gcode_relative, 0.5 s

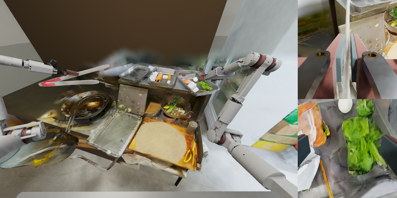R 722 -379 457, 75 -4 -66, -2 -100 3, 76. L 713 462 513, 60 -62 -50, -72 -69 -1, 7. Base. Head 0 38. Camera 112 -1 782, 78 0 -62, 0 -100 0

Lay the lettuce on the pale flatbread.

T1 G91 G1 X16.7 Y-24.5 Z-4.5 A1.5 B-1.5 C2.9 S78.0
T2 G91 G1 X0.0 Y0.0 Z0.0 A0.0 B0.0 C0.0 S0.0
